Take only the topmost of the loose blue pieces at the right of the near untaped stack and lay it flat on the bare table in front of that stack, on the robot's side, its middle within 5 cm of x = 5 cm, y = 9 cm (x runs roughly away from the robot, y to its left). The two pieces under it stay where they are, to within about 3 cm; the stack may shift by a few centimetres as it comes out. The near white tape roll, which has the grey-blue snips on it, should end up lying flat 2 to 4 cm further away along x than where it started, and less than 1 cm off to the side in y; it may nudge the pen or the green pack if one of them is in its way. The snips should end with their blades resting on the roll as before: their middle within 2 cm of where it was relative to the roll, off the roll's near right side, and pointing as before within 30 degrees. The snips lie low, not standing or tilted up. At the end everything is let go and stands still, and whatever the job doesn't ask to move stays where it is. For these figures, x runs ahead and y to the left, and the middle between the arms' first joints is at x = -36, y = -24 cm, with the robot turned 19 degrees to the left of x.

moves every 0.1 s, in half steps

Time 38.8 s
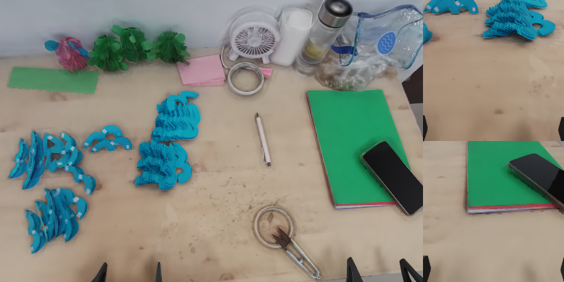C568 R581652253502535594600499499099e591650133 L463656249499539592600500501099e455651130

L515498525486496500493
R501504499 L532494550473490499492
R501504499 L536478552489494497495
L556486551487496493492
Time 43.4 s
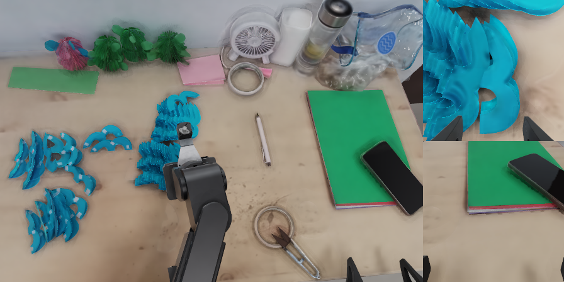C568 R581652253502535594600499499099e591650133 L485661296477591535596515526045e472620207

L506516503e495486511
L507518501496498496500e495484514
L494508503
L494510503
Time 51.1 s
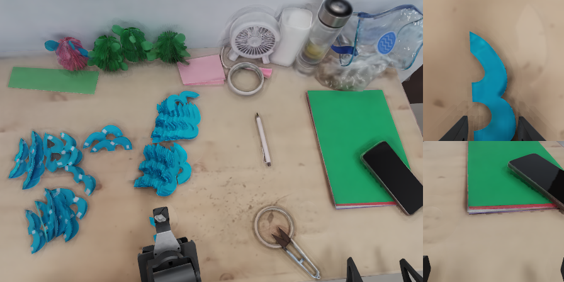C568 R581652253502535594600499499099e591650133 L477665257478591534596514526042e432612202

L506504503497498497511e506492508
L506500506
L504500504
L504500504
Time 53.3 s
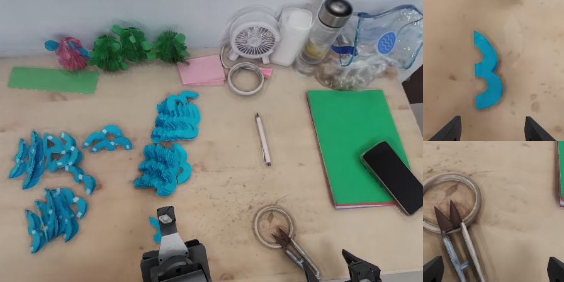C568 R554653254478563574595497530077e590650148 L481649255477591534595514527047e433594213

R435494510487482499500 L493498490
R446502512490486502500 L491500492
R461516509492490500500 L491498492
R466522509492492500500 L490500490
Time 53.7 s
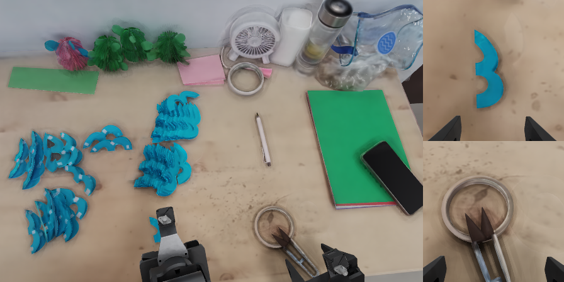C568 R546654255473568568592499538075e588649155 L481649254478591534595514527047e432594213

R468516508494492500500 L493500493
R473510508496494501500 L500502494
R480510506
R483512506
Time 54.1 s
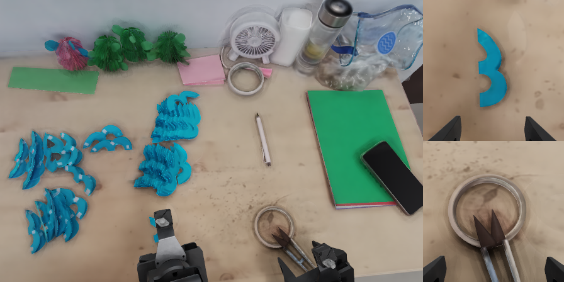C568 R543656256471570566592500540075e587649157 L480649254478591534596513526047e431594212

R485514507
R485514507
R486512509497496500500
R487508504
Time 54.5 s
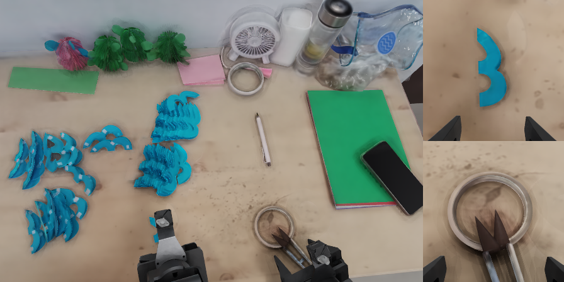C568 R542659257471570565591500541075e586649157 L480649254478591534596513526047e431594212

R490500504
R492500500
R492500500
R492500500
R490500502
R493500502
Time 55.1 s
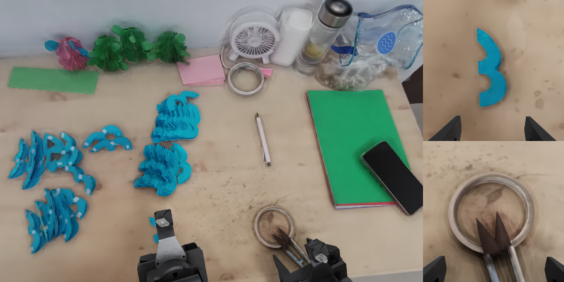C568 R541659258471570565591500541075e586649158 L480649254478591534596513526047e431594212

R494500500
hold
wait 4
R496512507
R492526514
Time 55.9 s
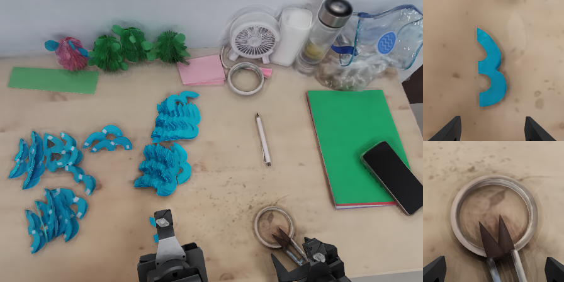C568 R540660259470570565591501542075e586649158 L480649254478591534596513526047e431594212

R492532514
R495530511
R500520508
R502514507
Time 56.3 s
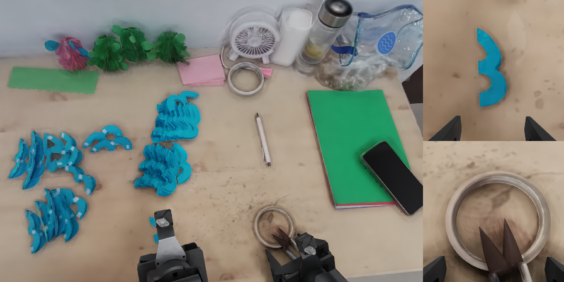C568 R539665260469570564591502542075e585649160 L480649254478591534596513526047e431594212

R501506504
R501502504
R499500510
R499500518
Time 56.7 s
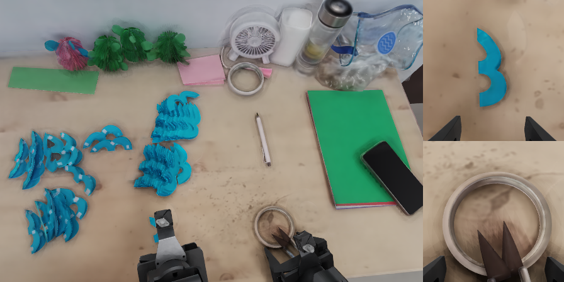C568 R538665262469570564591502542075e585649161 L480649254478591534596513526047e431594212

R503498525
R508500527
R510500524
R514502520
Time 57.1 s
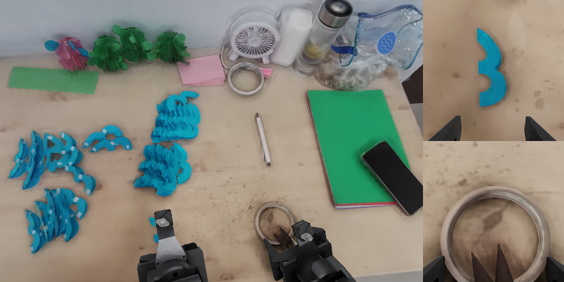C568 R538665266469570564590501543075e584647165 L480649254478591534596513526047e431594212

R516504518
R517504517
R519504518
R520504517
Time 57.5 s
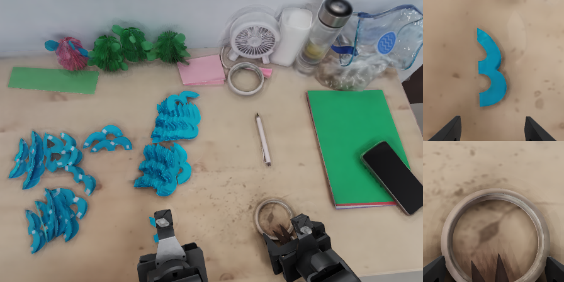C568 R538664268469570564590501543075e584647167 L480649254478591534596513526047e431594212

R520504514
R520504508
R520506505
R521504504
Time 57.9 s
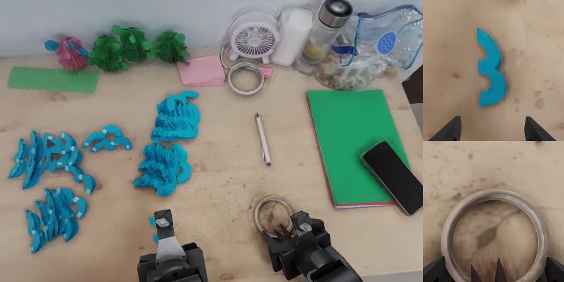C568 R538664270468570564590501543075e584646169 L480649254478591534596513526047e431594212

R521504504
R518504504
R514504503
R510502501
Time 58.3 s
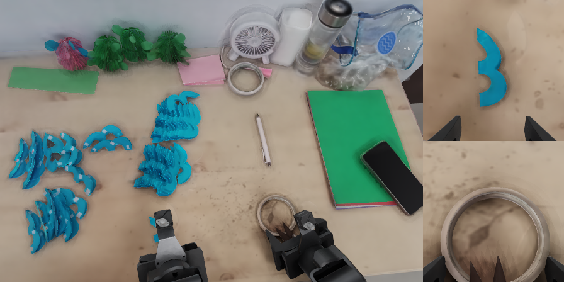C568 R539665270469570564590501543075e585646168 L480649254478591534596513526047e431594212

R506502500
hold
hold
hold
R507500487501494499500
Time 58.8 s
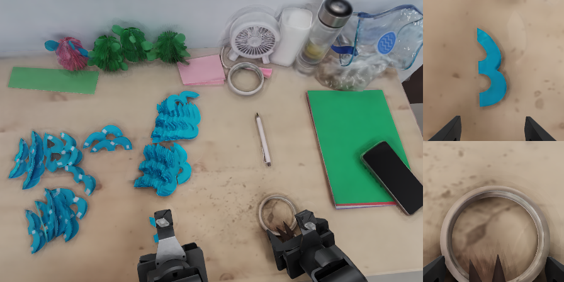C568 R540665270469570564590501543075e586646168 L480649254478591534596513526047e431594212

R512500473500488500500
R518500464500486500500
R513498460503486500500
R508496460503484500500
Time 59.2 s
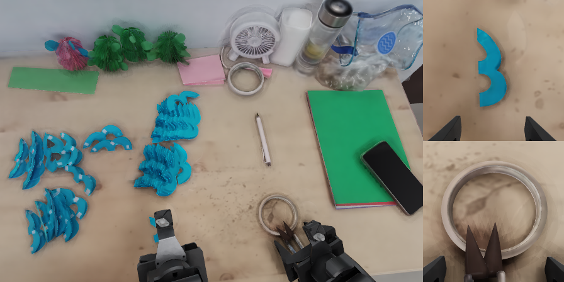C568 R544666265464571561586500551075e592646165 L480649254478591534596513526047e431594212

R508496460501484501500
R508498472501490501495
R505500480501496501495
R497500486501498501492
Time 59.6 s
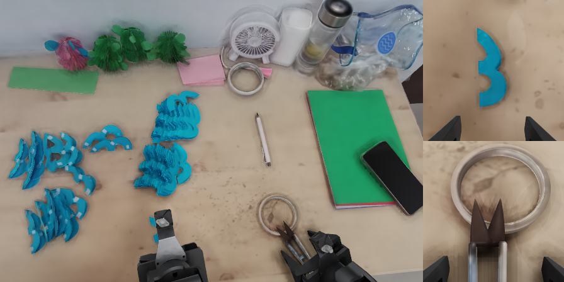C568 R546666261460570559583500556069e596646162 L480649254478591534596513526047e431594212

R494500489500500500492
R494500492500500500492
R491498492500498503492
R491498492501498501492
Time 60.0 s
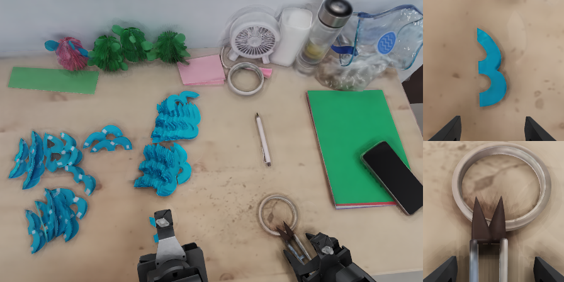C568 R546666260460570559583500556056e596646162 L480649254478591534596513526048e431594212

R493500493500500500492
R493500493499498501492
R493498496501498501492
R494500497500500500492
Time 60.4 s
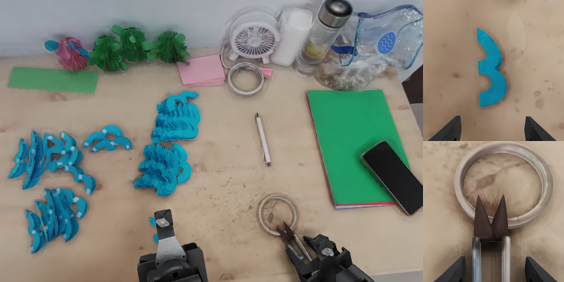C568 R546666260460570559583500556043e596646161 L480649254478591534596513526048e431594212

R494500497500500500492
R496500499500498500492
R497500500500498500492
R500500500500500500492
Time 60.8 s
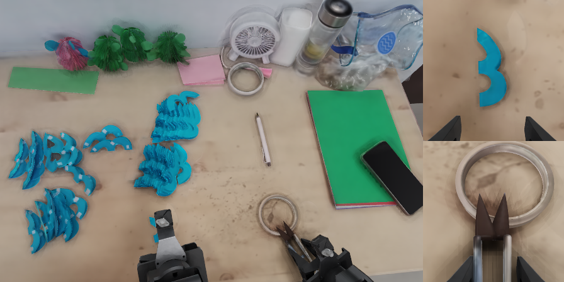C568 R546666259460570559583500556030e596646161 L480649254478591534596513526048e431594212

R499500501500500500492
R499500501500500500492
R500500500500500500492
R500500500500500500492
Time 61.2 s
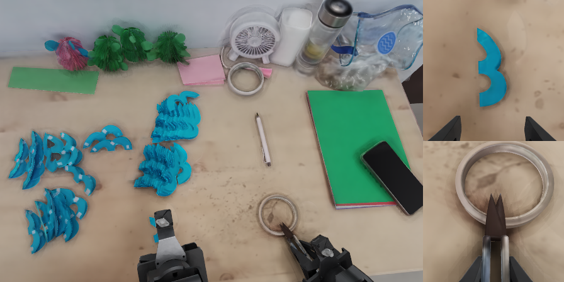C568 R546666260460570559583500556019e596646161 L480649254478591534596513526048e431594212

R500500500500500500494
R500500500500500500495
R500500500500500500495
R500500500500500500495
R500488500500500500506
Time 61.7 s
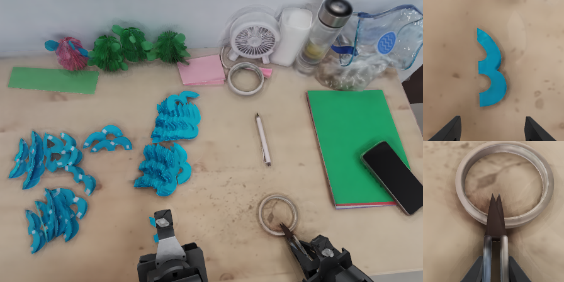C568 R546666259460571559583500556018e597646161 L480649254478591534596513526048e431594212

R499476499
R503476511501490501500
R507480521504480501500
R526486533503480497500
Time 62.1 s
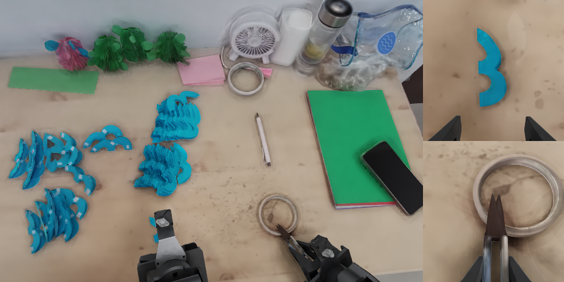C568 R545662260453570555577501564018e599644164 L480649254478591534596513526048e431594212

R532498533500480497500
R517506519500490497500
R510514510
R499512501
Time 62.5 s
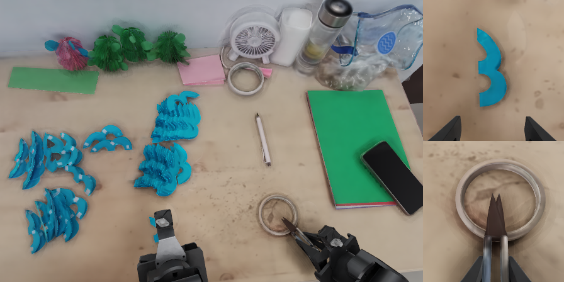C568 R548662263450569552572500569018e603641168 L480649254478591534596513526048e431594212

R500516500
R500512500499498499528
R501510499499498499528
R500504500500500500518
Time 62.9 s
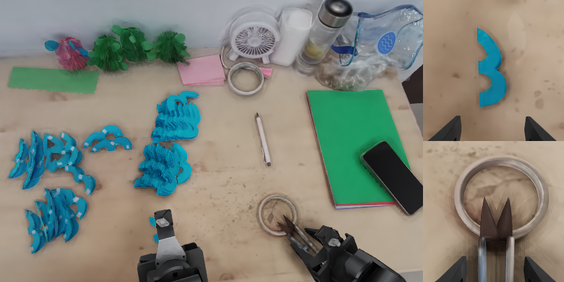C568 R547664263450570552572500569044e603641168 L480649254478591534596513526048e431594212

R503504500
R503504500
R503504500
R503504500
R506490497
R508476491
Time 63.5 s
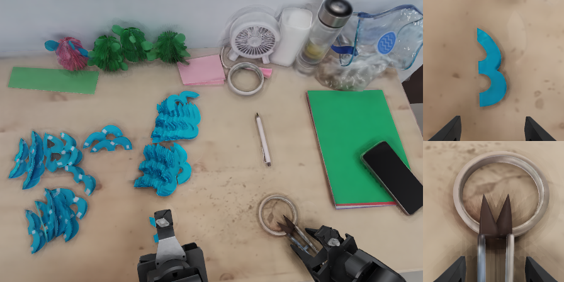C568 R548664263451571551572500569045e603641168 L480649254478591534596513526048e431594212

R513456490
R515442490
R524432490
R528428485
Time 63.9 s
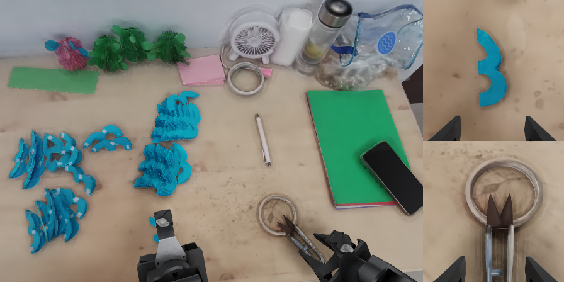C568 R550656259451572549572501570045e605641167 L480649254478591534596513526048e431594212

R520450491
R508472500
R504490501
R504492501
R504492501
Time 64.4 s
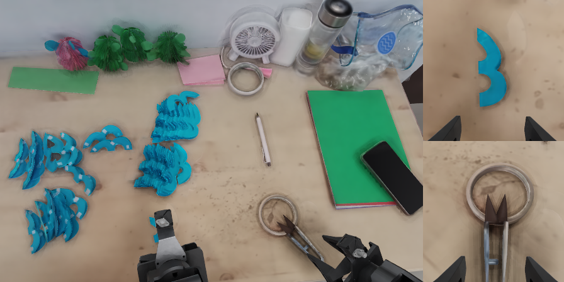C568 R552652259451571551572500570045e607640167 L480649254478591534596513526048e431594212

R503492500
R501494501
hold
hold
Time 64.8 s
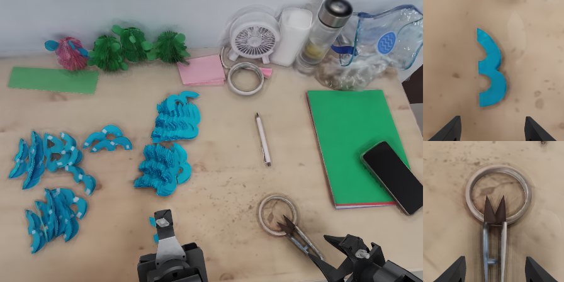C568 R552651259451570551572500569045e607640166 L480649254478591534596513526048e431594212

hold
hold
hold
hold
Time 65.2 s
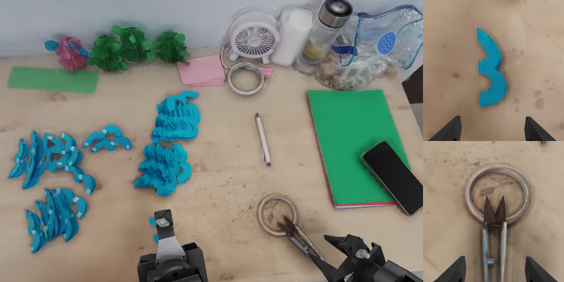C568 R552651259451570551572500569045e607640166 L480649254478591534596513526048e431594212

hold
hold
hold
hold
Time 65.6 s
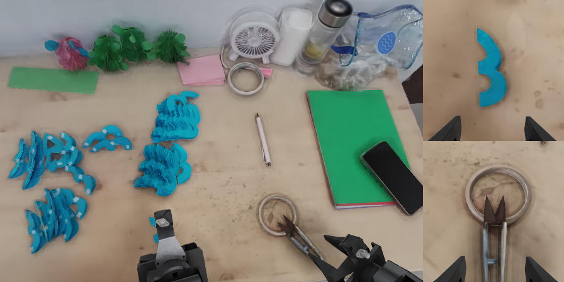C568 R552651259451570551572500569045e607640166 L480649254478591534596513526048e431594212

hold
hold
hold
hold
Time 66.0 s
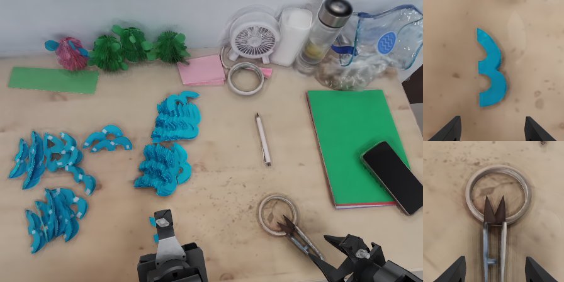C568 R552651259451570551572500569045e607640166 L480649254478591534596513526048e431594212

done
